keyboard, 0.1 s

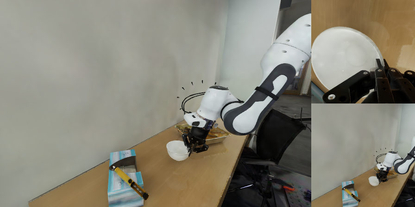R 169 387 578, -24 96 16, 80 29 -53, 5. Camera 475, 0 23 97, 100 -1 0

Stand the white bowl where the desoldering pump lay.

> f1 x5
